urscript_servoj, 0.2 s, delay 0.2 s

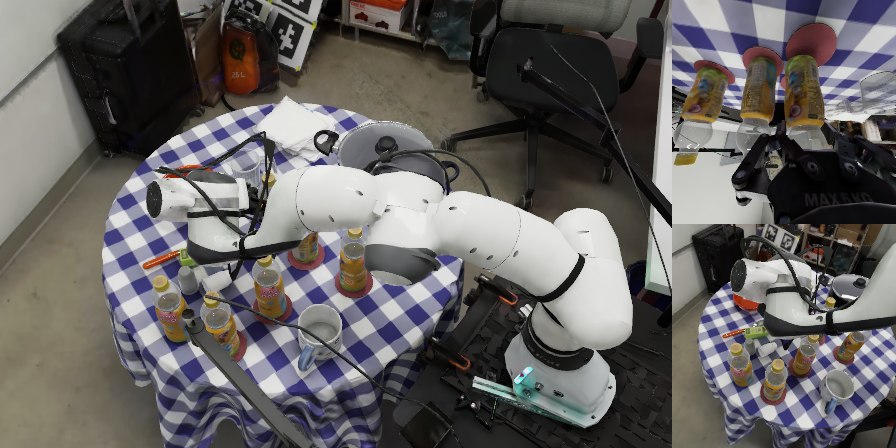R joints 34 63 -22 -59 -24 91 125, 674 72 144, -15 -76 -63, 99 -17 -2, 59. Camera -29 715 1276, 38 -48 -79, -78 -63 0
servoj([0.5851, 1.0940, -0.3782, -1.0366, -0.4234, 1.5904, 2.1865])
rq_move(76)

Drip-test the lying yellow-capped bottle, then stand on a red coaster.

servoj([0.5884, 1.1445, -0.3722, -0.9817, -0.4299, 1.6168, 2.1952])
rq_move(198)
